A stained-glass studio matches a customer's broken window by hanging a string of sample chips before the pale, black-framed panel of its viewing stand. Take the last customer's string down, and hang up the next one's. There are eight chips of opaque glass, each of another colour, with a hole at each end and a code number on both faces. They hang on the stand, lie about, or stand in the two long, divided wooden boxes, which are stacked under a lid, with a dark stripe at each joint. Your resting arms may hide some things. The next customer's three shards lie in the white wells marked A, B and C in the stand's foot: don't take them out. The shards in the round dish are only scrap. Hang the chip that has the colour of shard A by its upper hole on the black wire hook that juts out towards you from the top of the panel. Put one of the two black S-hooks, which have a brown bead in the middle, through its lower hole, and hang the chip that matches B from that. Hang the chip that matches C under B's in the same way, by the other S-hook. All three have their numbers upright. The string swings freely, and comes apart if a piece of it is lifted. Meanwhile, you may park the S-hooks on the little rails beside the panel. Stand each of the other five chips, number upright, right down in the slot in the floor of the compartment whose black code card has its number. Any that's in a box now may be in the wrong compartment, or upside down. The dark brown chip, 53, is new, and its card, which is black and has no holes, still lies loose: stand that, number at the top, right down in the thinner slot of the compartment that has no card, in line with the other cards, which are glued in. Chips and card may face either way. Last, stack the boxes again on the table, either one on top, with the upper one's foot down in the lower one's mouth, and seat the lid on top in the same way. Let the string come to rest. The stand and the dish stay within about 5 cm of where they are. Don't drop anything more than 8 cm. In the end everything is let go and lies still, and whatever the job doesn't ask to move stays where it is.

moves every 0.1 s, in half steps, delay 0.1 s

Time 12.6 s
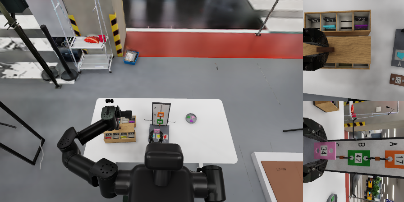C556 R513803390508518598600500492044e583772291 L438796387500600500505500400014e394719319

L500498439
L500500423
L501500453
L501508453
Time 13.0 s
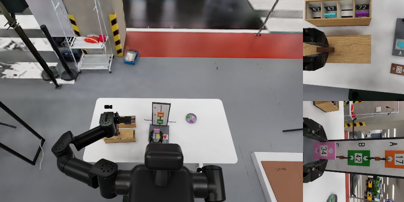C556 R513803390508517598600500492044e583772291 L438796375500600500504500400014e390718312

L500516442
L501524426
L502540440
L501556453
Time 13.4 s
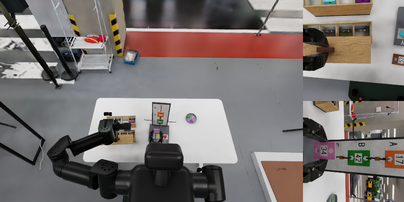C556 R513803390508517598600500492044e583772291 L438802365500600501504501400014e388718307

L500566457
L500570463
L499566470
L500556479
